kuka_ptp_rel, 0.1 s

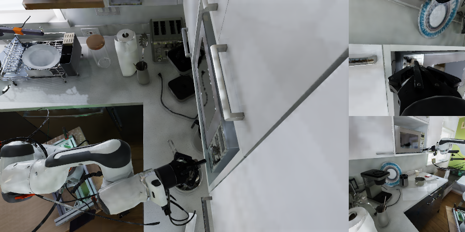R joints 52 -29 -81 -92 35 155 -65, 558 -493 559, 98 -12 -17, 12 99 1, 0. Camera 358 -620 1315, 25 39 -89, 85 -52 1

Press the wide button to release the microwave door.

PTP_REL {A1 1.21, A2 0.12, A3 -1.05, A4 0.67, A5 -0.23, A6 -0.06, A7 0.30}
GRIP(0.4)
